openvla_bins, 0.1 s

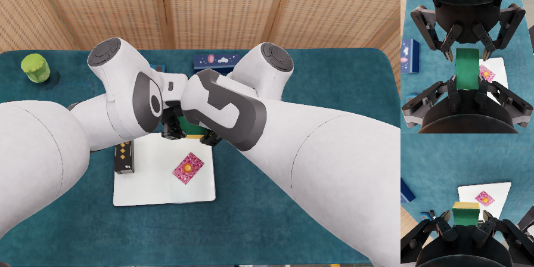R 10 -23 785, -38 34 86, -2 93 -38, 85. L -48 -27 782, 36 35 86, -3 93 -37, 51. Camera 857, 1 -37 -93

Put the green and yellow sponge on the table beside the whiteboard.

128 128 128 128 128 128 243 128 128 128 128 128 128 32
